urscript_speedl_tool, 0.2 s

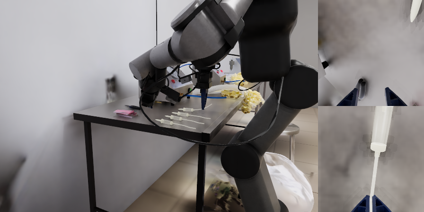R 199 231 1017, -1 100 0, 37 0 93, 2. L -32 206 972, -1 66 75, -31 71 -63, 26. Camera 265, 0 22 98, 100 0 0

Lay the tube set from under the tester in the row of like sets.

speedl(in_tool([-0.009, -0.002, 0.019, 0.00, 0.00, 0.00]), a=5) # right
rq_move(255) # right
speedl(in_tool([0.000, 0.000, 0.000, 0.00, 0.00, 0.00]), a=5) # left
rq_move(190) # left
